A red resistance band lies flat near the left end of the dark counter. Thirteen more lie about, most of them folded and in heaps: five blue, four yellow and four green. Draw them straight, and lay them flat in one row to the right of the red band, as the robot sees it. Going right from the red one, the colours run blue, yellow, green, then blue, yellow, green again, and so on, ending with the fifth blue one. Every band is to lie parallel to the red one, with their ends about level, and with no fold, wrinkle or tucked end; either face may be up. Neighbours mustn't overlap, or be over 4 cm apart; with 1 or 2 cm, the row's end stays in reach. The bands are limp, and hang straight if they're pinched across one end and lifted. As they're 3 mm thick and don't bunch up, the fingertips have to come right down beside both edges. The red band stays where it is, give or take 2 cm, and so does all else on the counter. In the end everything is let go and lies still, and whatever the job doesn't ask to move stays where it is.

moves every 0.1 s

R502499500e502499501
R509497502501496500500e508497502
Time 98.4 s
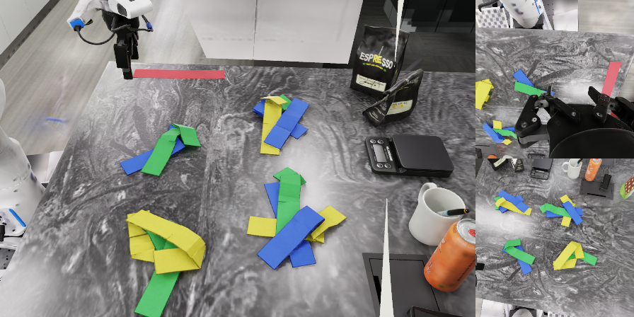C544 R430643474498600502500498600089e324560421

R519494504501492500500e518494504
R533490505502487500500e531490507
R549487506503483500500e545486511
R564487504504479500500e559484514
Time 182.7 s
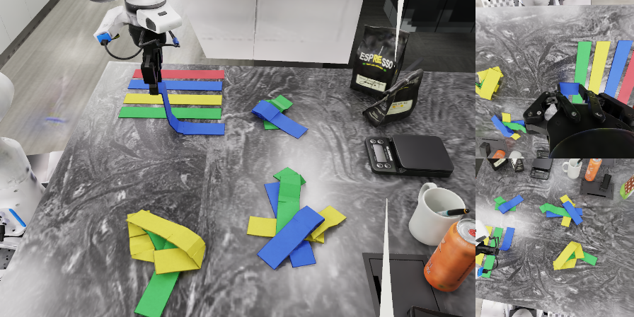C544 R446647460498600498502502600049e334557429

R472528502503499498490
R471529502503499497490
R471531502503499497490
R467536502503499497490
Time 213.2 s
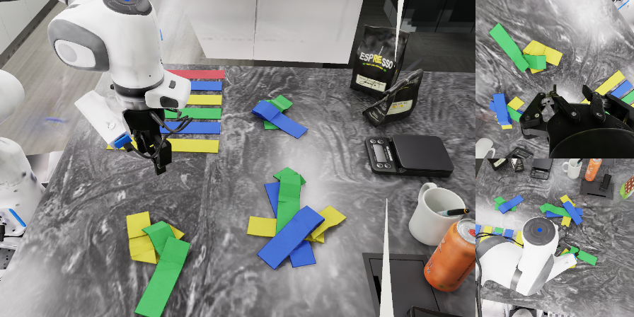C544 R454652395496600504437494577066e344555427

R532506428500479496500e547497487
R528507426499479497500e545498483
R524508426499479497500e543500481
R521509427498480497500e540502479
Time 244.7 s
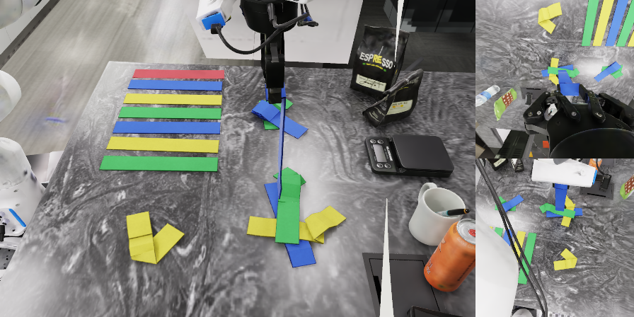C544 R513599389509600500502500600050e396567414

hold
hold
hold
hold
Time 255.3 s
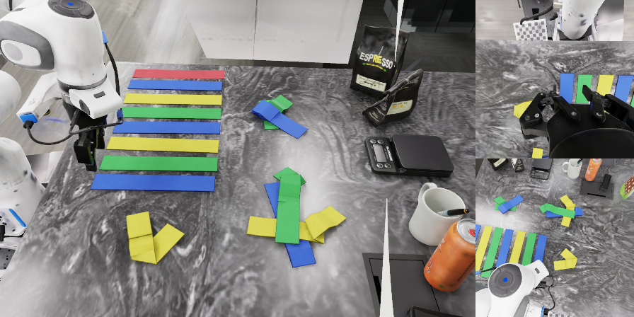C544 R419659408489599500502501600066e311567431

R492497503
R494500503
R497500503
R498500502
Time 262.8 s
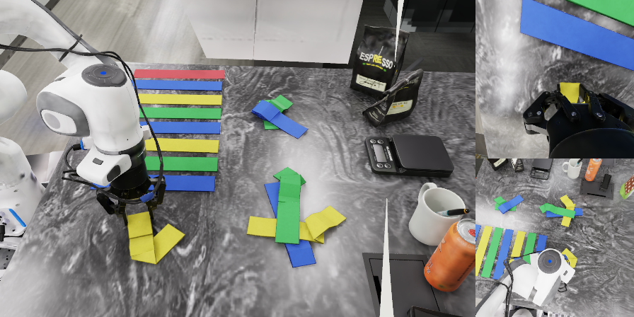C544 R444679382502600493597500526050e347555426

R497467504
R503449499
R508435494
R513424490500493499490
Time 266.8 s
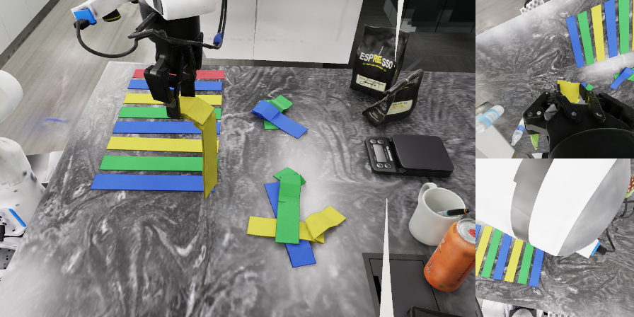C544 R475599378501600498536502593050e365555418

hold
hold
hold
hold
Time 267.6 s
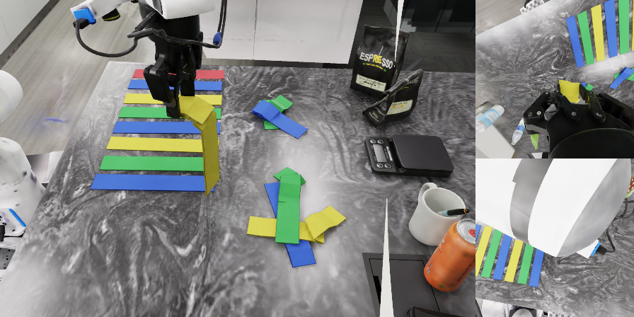C544 R475599378501600498536502593050e365555418

hold
hold
hold
hold
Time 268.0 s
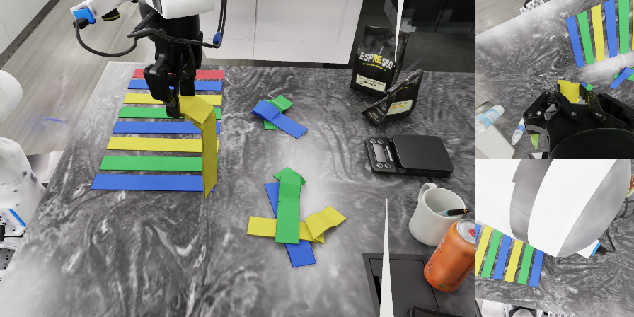C544 R475599378501600498536502593050e365555418

hold
hold
hold
hold
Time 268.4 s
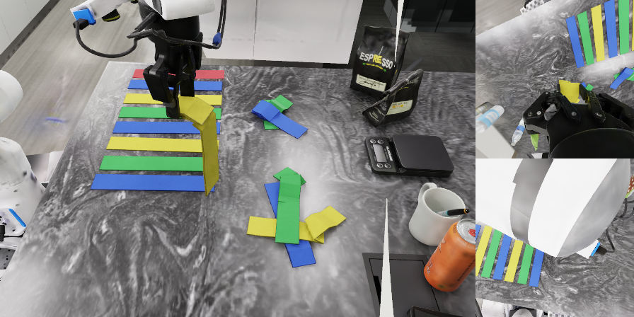C544 R475599378501600498536501593050e365555418

hold
hold
hold
hold
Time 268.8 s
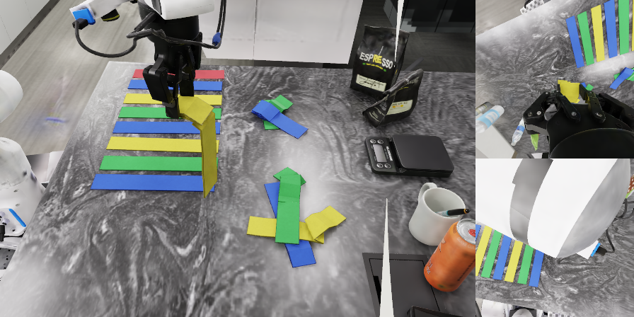C544 R474599378501600498536501593050e365555419

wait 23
R504502502500496500490
R508503504500493501490
R516513508500490501490
R524522511501488501490
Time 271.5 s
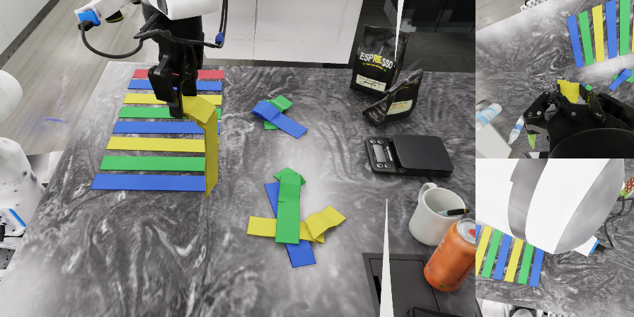C544 R476600379501600498532502595050e365556419

R531530514501487501490
R535534516501488501490
R533531515501489501490
R533530516501489501490
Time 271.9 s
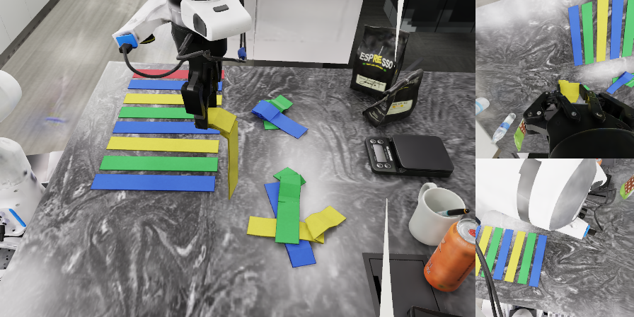C544 R484609383500600498524502597050e370556418

R533529517502489501490
R531526516502490500490
R529530515502489500490
R527534515502489500490
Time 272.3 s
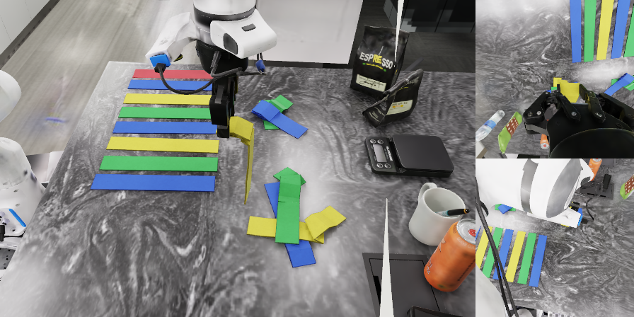C544 R493619388500600498515502599050e377558418

R520527511502490501490
R510533509502490501490
R502537508502489500490
R498532506502491500490
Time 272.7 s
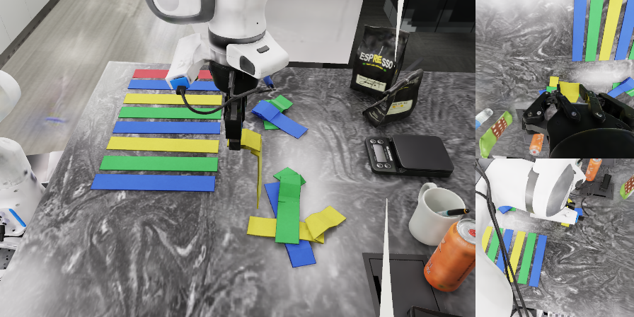C544 R497629390500600499507501600050e380559418

R484529505502493500490
R471524505501495500490
R471516504501496499490
R461508503501497499490
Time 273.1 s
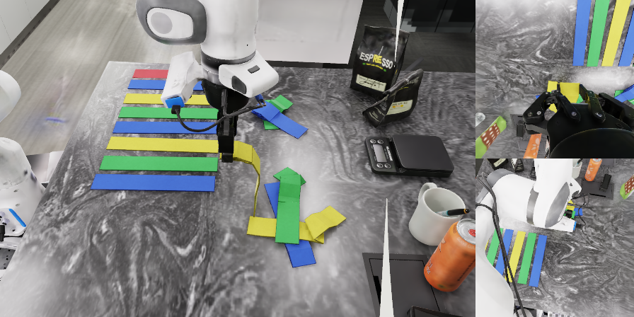C544 R492637391499600499504501600050e376558418

R454502502501497499490
R455499500501497499490
R451500499501497499490
R449502498
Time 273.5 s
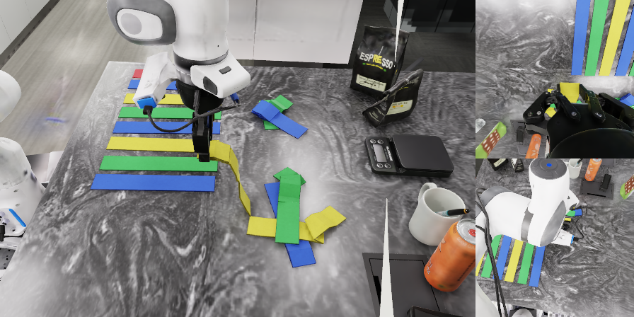C544 R480637392499600500504500600050e365555420

R454504498
R456512498
R457519498
R459524497
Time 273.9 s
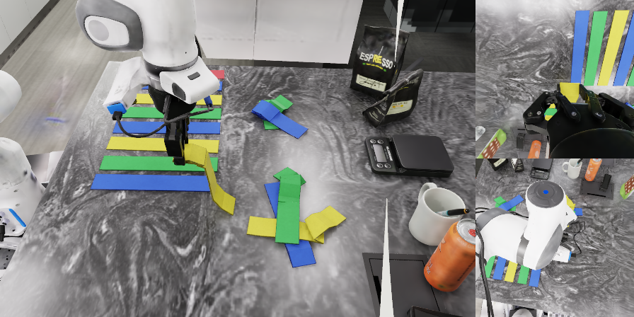C544 R468641393499600501504499600050e354555422

R460529496
R462532496
R462534495499497499490
R463535495499497499490
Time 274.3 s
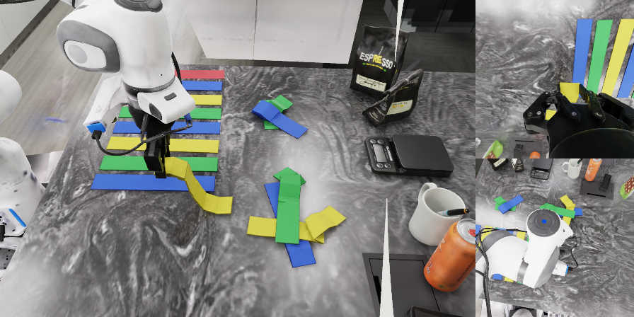C544 R460650393499600501504499600050e347555423

R463535495499497499490
R464535495499497499490
R465535495499497499490
R465535495499498499490
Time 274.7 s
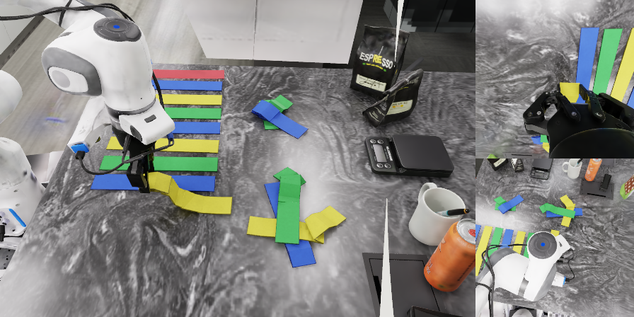C544 R450661393499600501504499600050e341556424

R466534495499498499490
R467533495499497499490
R470531495499497499490
R476524495499497499490
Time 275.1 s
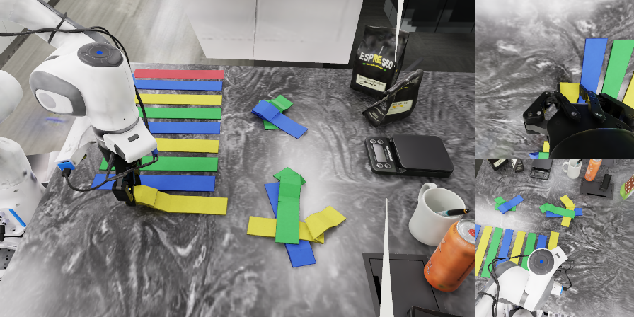C544 R440674394499600501504499600050e337556425

R481516494499497499490
R484509494499497499490
R489504494
R492500494
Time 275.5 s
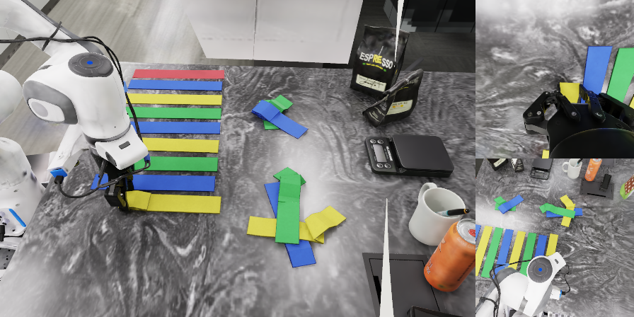C544 R435678394500600501504499600050e334557426

R496498493
R498498493
R498498493
R498498493
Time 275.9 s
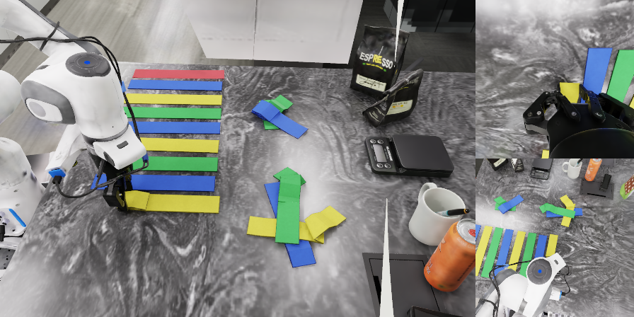C544 R435678394500600501503499600050e333557426

R499498494499498500517
R499498496499499500517
R500499498500500500517
R500499499500500500512
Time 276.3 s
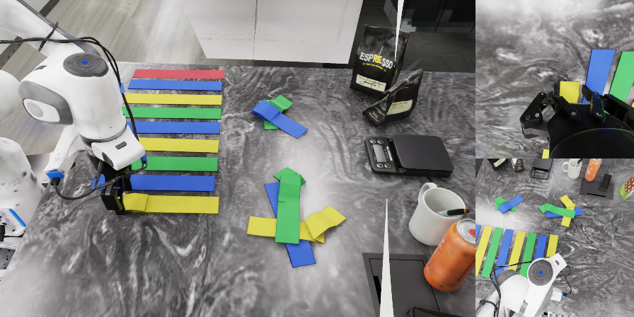C544 R435677392500600500502500600066e333557426

R500498500
R500498501
R500490501
R500483501
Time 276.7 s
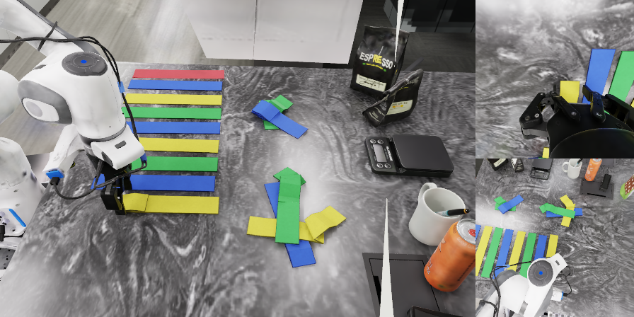C544 R435676392501600500502500600067e332558427

R499478501
R499475501
R499481501
R499487501
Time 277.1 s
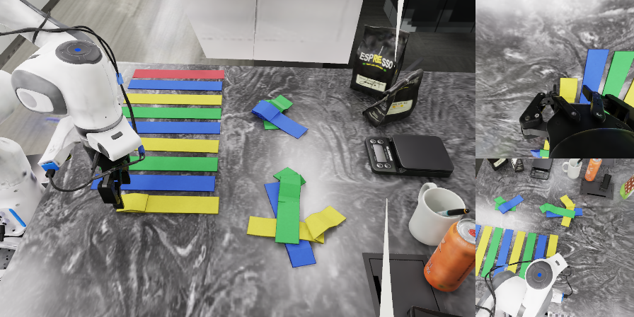C544 R435671392502600499502500600067e329559427

R499493501
R499496501
R499497501
R499497501
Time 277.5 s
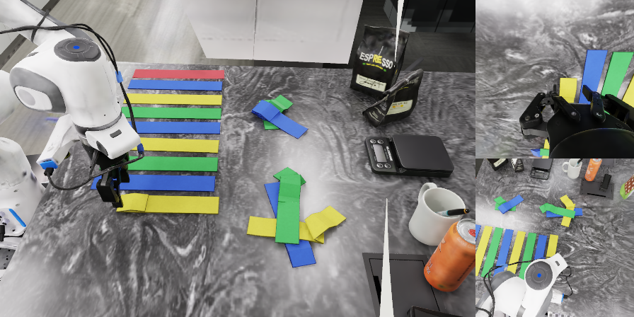C544 R434670392502600500502500600067e328559428

R500498501
hold
hold
R501501501
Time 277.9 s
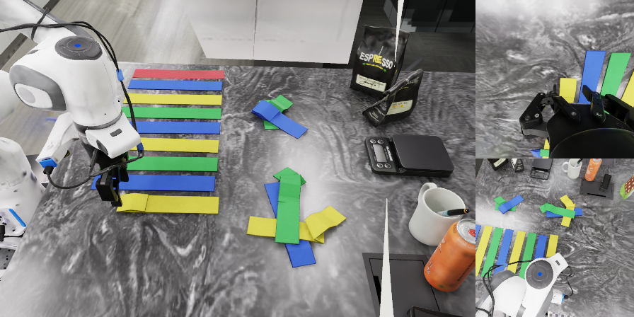C544 R434669392501600500502500600067e328559428

R501502501
R501501501
R501501502
R501500502
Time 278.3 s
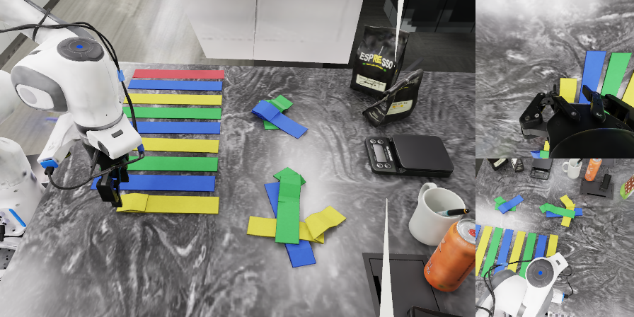C544 R434670392500600500502500600067e329559427

R501500502
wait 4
R498508500
R495517500
R495522500
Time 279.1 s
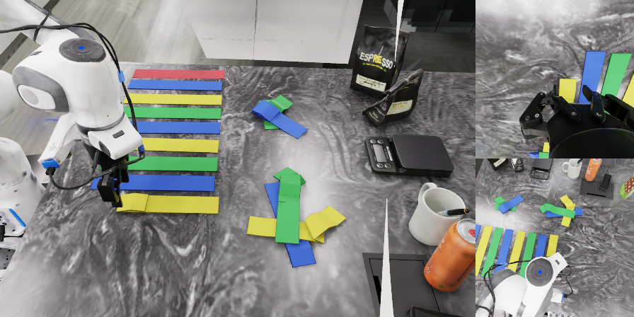C544 R434671393499600500501500600067e329558427

R496526499
R497522498
R499518497
R499513497
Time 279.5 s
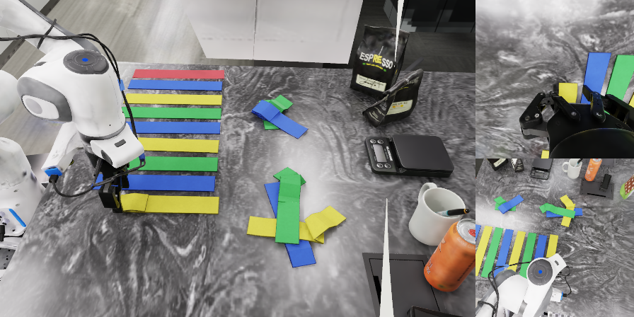C544 R433676393498600500501500600067e332558427

R500509497
R499507497
R499506497
R499506497
R499506497
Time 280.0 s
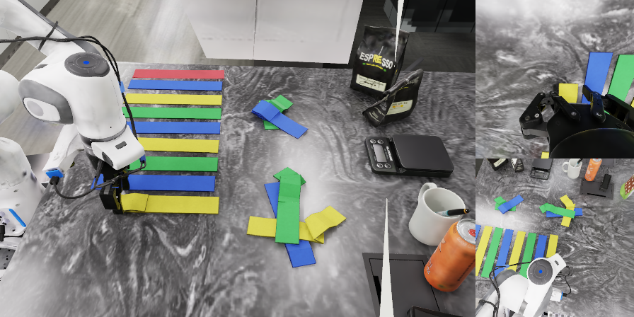C544 R433677393498600500501500600067e333557426

R499505497500501498460
R499504497500501498460
R499503497500501499460
R499501498500501499460
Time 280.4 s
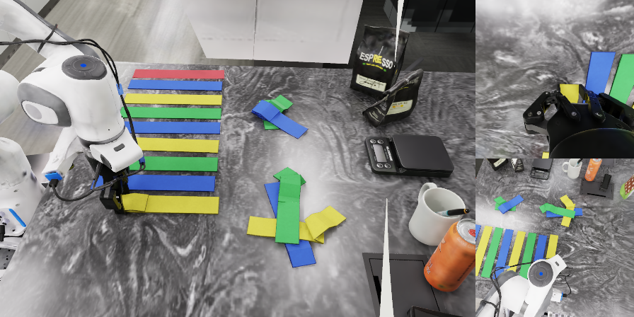C544 R433678393500600500502500600050e333557426

R499501498499501499460
R499501498499501500460
R499501498499500500460
R499501498
R499501498
R499501498
R499501498
R499501498
R499501498
R499501498
R499501498
R499495498
R498489498
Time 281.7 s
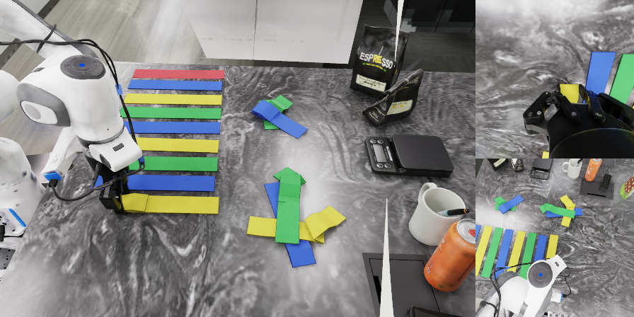C544 R433678392500600500502500600050e332558427

R496480498
R494472500
R488469502
R483469503
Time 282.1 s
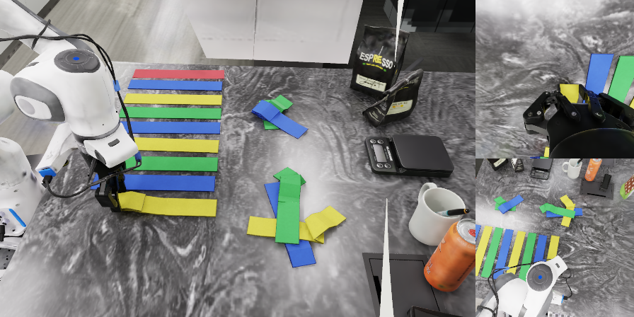C544 R432674391501600499502501600050e328559428

R476476503
R471484504
R466496505
R464505506
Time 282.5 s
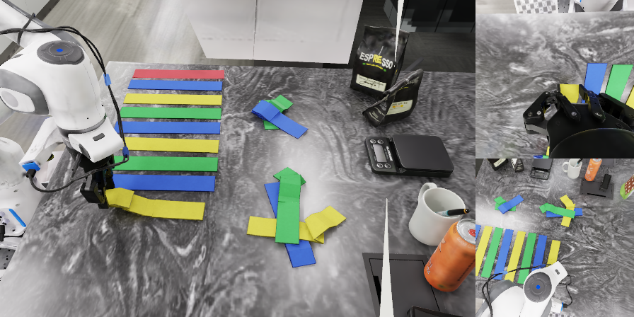C544 R426671391501600499504501600050e321562430

R467511506
R470514505
R478511505
R486509504
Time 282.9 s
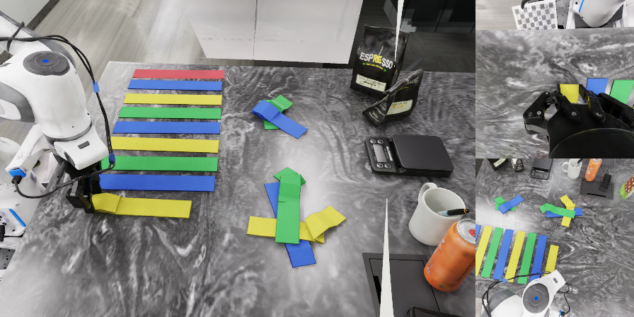C544 R417677392499600499504501600050e314565433

R493505503
R496502502
R498499501
R498499501
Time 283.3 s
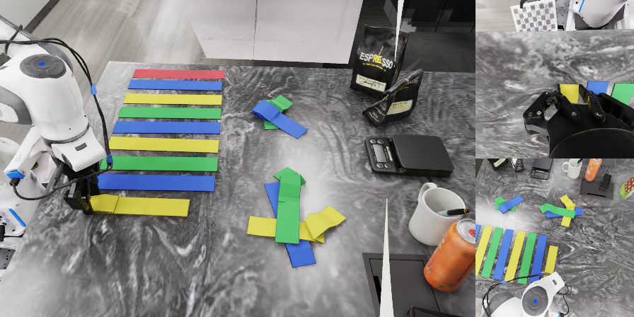C544 R416678392500600499504501600050e313566433

R498499501
R498499501
R498499501501498500517
R498499501501498500517
R498498502501499500517
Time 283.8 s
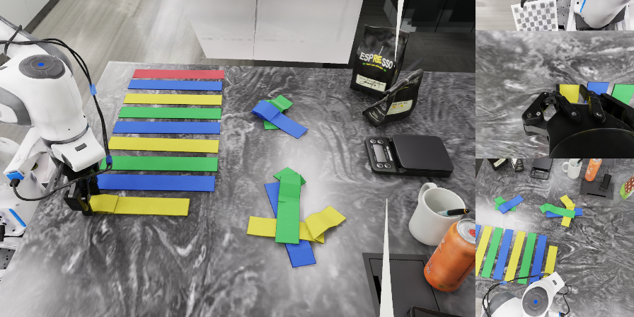C544 R416679392500600499502501600059e313566434

R499498502501500500512
R500495502
R500494502
R500483502
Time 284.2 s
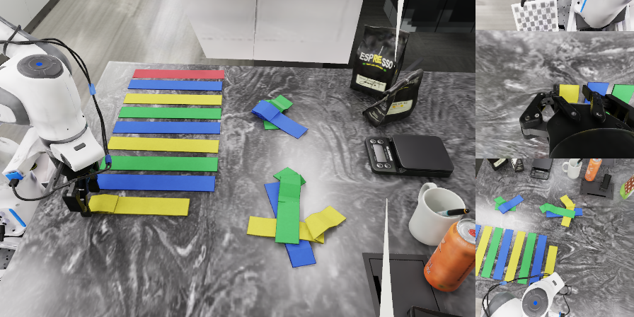C544 R416678392501600499502501600066e311567434

R499471502
R500449502e478515500
R502431502e475517500
R503443503
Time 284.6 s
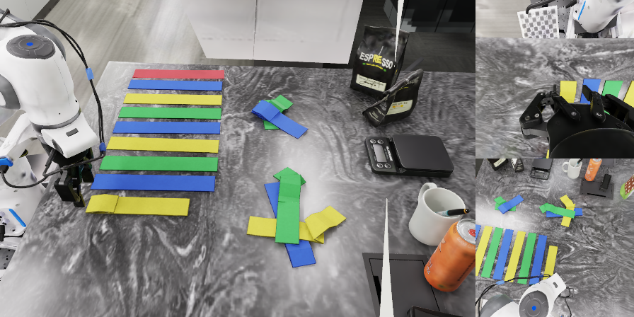C544 R415666391500600499503501600066e307571435

R503462505
R502482507
R502493508
R502496508502500502500
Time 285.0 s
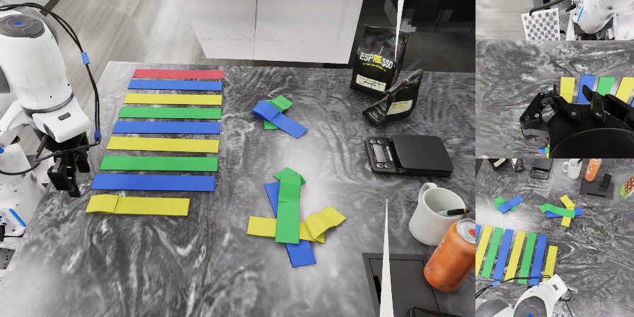C544 R415660391502600498503502600066e303573436

R503496508502500502500
R503496506
R503496503
R502498501
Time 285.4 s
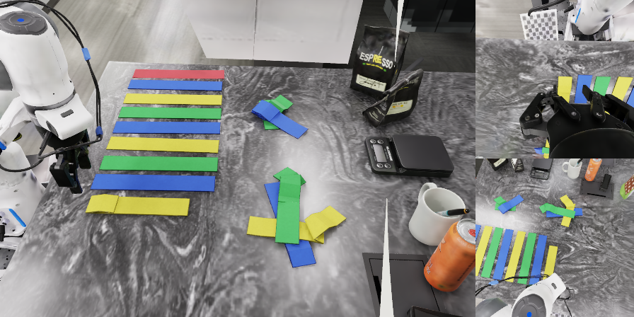C544 R415659393501600500501500600066e304573435

hold
hold
hold
hold
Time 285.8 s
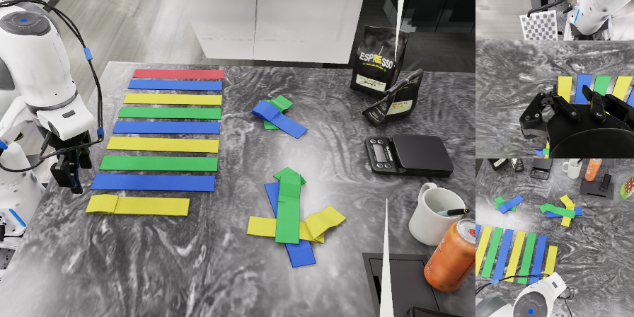C544 R416659392500600500503500600066e305572434

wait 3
R503498499e502498499
R512495497e512491497
R527490493499501500500e528480494
R545488490e548468490
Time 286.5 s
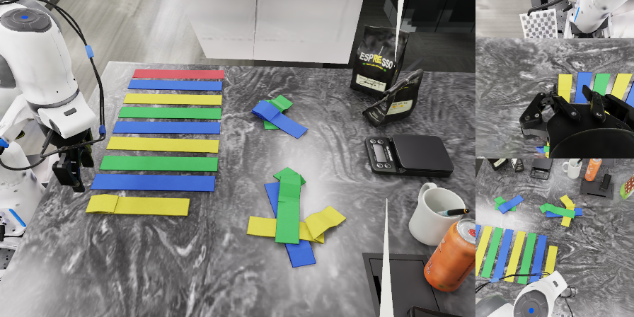C544 R419657392501600500503500600066e308570433

R563489489498502501500e570459486
R579494489498502502500e588455483
R590502491498501502500e602457480
R596511495e609464479
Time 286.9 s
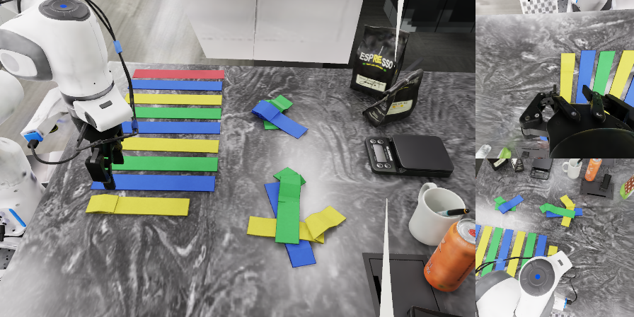C544 R438653390502600498505502600066e326560429

R595519498500500502500e608474479
R587523501501500502500e599484480
R573523502e583492483
R554518500501500501500e560498487
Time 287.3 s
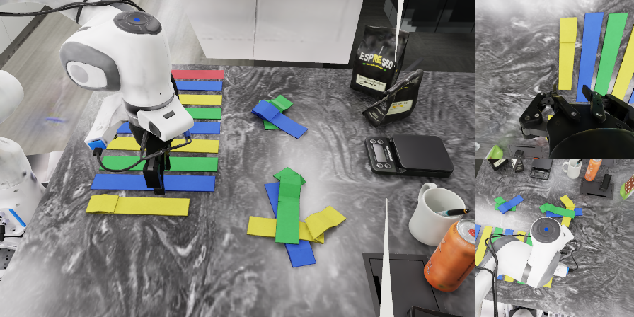C544 R461659391499600499505501600066e350555424

R534510499e536500493
R519503497
R510498497
R505497497
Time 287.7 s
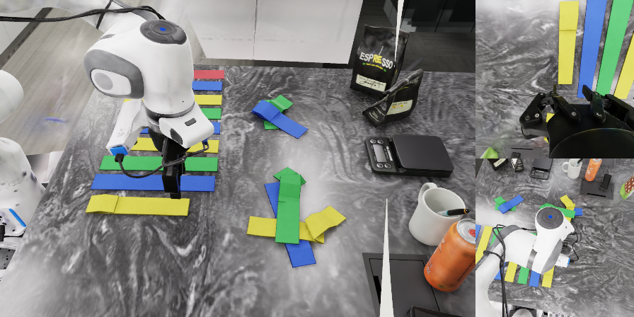C544 R467661391498600500505500600066e359555422

R503497498
R502498498
R501499498
R501499498
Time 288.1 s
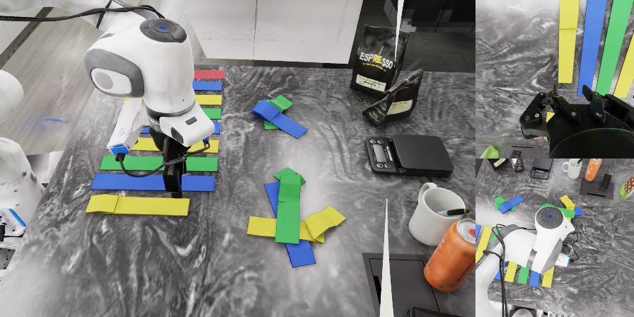C544 R467661391499600500505500600066e359555422

R500499498
hold
hold
R498500500
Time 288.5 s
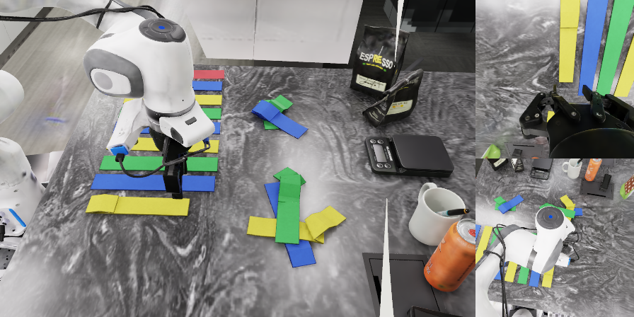C544 R468661390500600499505501600066e359555422

R498500501
R498500501
R498501501
R498501500
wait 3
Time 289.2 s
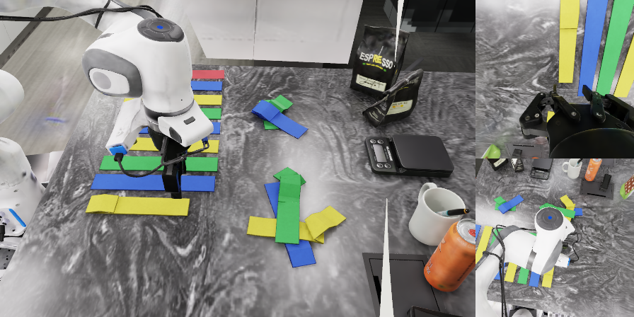C544 R467661390500600499505501600066e358555422

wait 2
R500515499
R501530499501499500500
R501534499
R502539499501498501500
